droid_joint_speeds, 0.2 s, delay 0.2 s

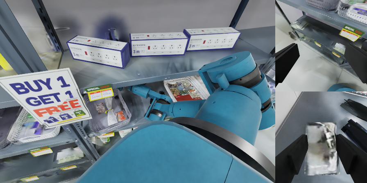R joints 135 -85 69 51 -18 -109 -70, 474 -627 45, -16 -60 -78, -97 25 0, 43. L joints -98 -63 166 -123 36 87 -76, 487 300 117, 78 0 -62, 0 -100 0, 72. Torso joints 414. Base. Head -49 46. Camera 40 -44 772, 46 -52 -72, -75 -66 0

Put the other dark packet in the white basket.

[-0.08, 0.09, -0.14, 0.26, -0.27, -0.49, 0.01, 0.69, 0.00, 0.00, 0.00, 0.00, 0.00, 0.00, 0.00, 0.00, 0.000, 0.000, 0.000, 0.00, 0.00, 0.00]
